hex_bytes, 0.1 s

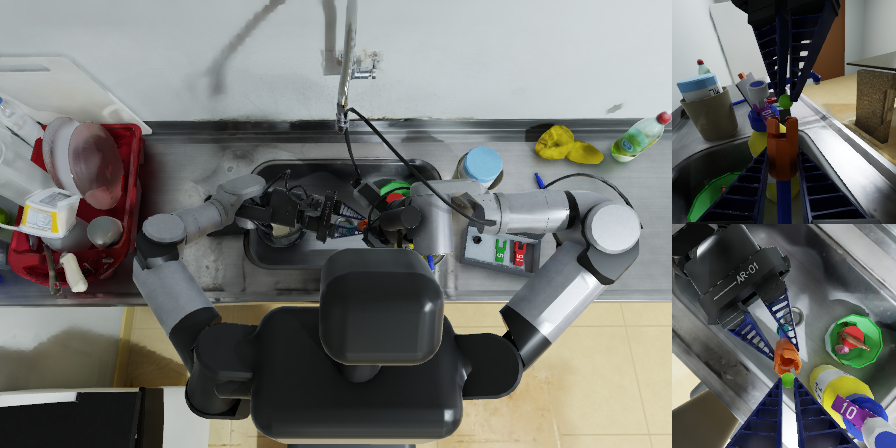R 86 939 324, -30 90 30, 70 0 71, 13. L 64 990 343, 97 2 -22, -22 16 -96, 28. Camera 1218, 0 94 33, 100 0 0

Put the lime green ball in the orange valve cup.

8097F9809800800800F0B800800800800800800FFF
